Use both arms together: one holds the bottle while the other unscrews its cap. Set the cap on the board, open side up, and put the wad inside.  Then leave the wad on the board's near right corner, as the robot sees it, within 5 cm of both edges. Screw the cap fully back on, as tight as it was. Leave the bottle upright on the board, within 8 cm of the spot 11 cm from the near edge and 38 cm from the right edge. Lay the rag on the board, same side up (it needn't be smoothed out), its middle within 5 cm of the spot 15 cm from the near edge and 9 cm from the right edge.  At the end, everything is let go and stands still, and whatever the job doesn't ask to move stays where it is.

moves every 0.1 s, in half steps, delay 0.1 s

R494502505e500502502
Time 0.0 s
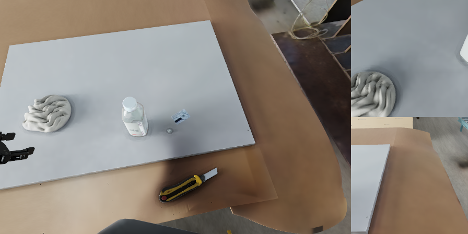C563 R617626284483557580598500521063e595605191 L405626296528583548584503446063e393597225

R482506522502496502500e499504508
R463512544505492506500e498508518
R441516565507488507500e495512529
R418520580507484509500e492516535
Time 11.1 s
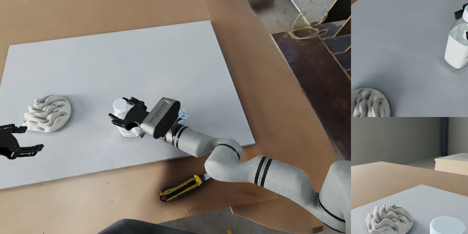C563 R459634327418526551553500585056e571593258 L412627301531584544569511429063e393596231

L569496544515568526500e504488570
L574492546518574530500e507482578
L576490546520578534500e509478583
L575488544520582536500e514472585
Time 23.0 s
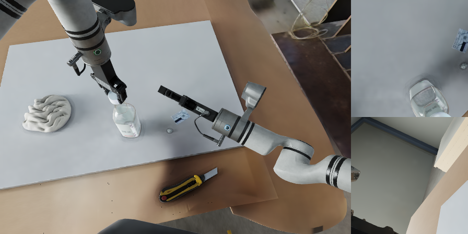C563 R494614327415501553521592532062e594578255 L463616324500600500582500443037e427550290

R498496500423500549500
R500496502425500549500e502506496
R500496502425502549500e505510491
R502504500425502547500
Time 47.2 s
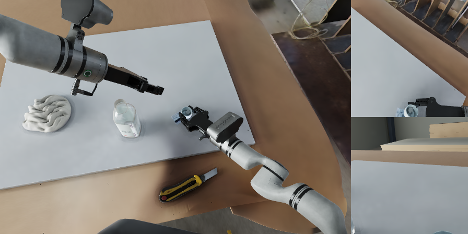C563 R511661338440533573578506562037e585604240 L488605325558576527569471434055e401567276

R553500486487514510490
R560500477484518516490
R553504484489516511490
R554506482487516512490
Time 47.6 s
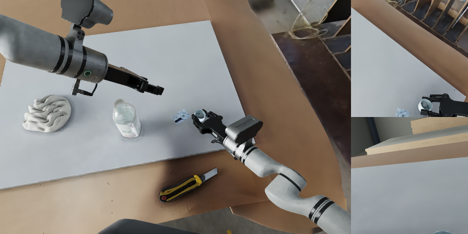C563 R522660335445536576584518552037e593603232 L488605325558576527569471434055e401567276

R558500477484518518490
R553502484487514512490
R552502482487516512490
R560496477486518518490
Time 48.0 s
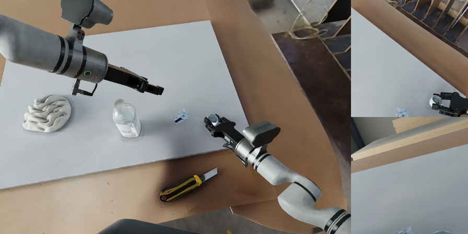C563 R532660331450537578586531541037e598602226 L488605325558576527569471434055e401567276

R550504482489514511490
R552504482487514512490
R556498476484518518490
R552504482487514512490
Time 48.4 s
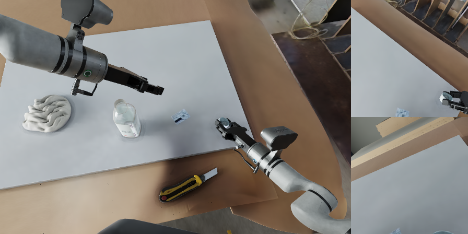C563 R542660327454539580586544528037e602600220 L488605325558576527569471434055e401567276

R552504482487514512490
R558498477486518516490
R550500482489514511490
R540506483487514514490
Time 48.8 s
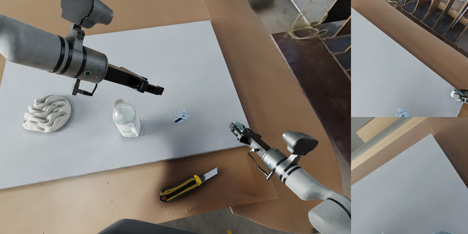C563 R554660323460543581583555512037e607595215 L488605325558576527569471434055e401567276

R539506486488516517490
R531506488491512511490
R515512494491510513490
R506516497488512521490
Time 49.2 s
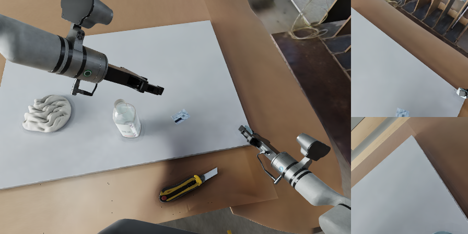C563 R559662321462545581577564500037e609593214 L488605325558576527569471434055e401567276

R504512498476528551490
R500500502465544578490
R500498504460550587490
R500496504460550587490
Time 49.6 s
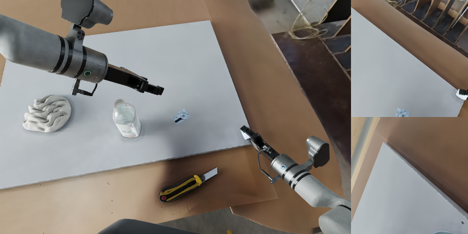C563 R559664320462545581541586471037e610591217 L488605325558576527569471434055e401567276

R502496502460550587490e510474531
R500496502460550587490e508476531
R503496506466542576490
R500496504471536566490
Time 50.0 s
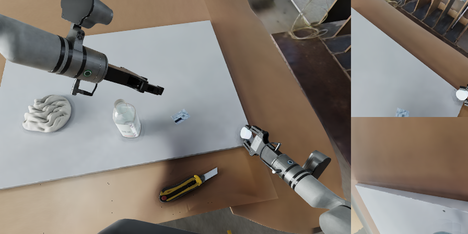C563 R559664320462546581468575442037e611587222 L488605325558576527569471434055e401567276

R500500502474532555490
R498498502476530553490
R498502500476528553490
R500500502478528551490e497508494
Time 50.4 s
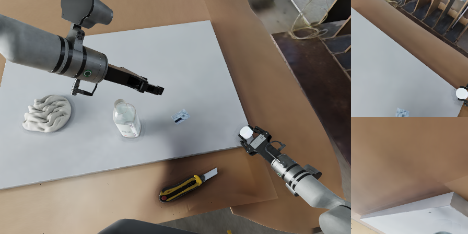C563 R560664320462546581424535445037e611586224 L488605325558576527569471434055e401567276

R500500502478530551490e499510488
R498504498474530553490
R496504496484516532490
R498496502499502506490
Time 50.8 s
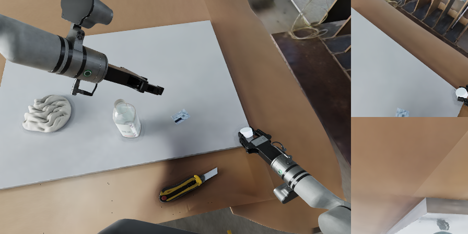C563 R560664320462546581410501457037e611586224 L488605325558576527569471434055e401567276

R500488502
R500480500
R502474500
R504478498e510494479
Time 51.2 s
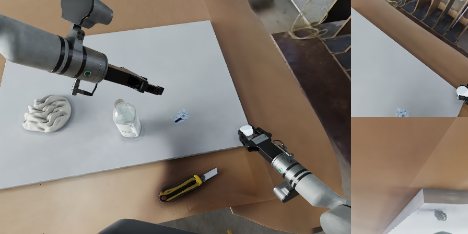C563 R559661321462545581410500457037e612585224 L488605325558576527569471434055e401567276

R504488498e504500483
R502500496
hold
hold
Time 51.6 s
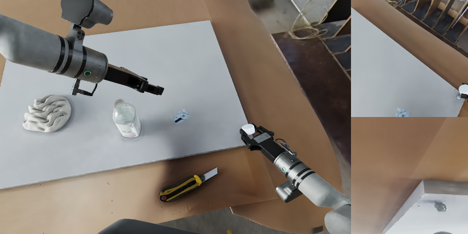C563 R560659321462545581410500457037e613584221 L488605325558576527569471434055e401567276

hold
R496478500
R492454501
R466440506512490499490
R438442505520482498490
